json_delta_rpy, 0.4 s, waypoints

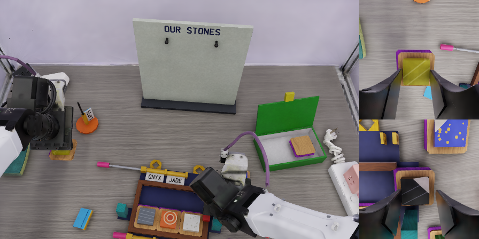R 261 -117 34, 55 -9 -83, -14 -99 2, 50. L 377 288 150, 49 0 -87, -1 -100 0, 40. Camera -11 2 861, 54 -1 -84, -1 -100 1

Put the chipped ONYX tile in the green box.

{"right": {"position": {"x": 0.7, "y": -1.4, "z": 4.2}, "rotation": {"roll": 1.0, "pitch": -0.6, "yaw": 0.2}, "grip": 0.10}, "left": {"position": {"x": 0.1, "y": 0.0, "z": -0.2}, "grip": 0.00}}
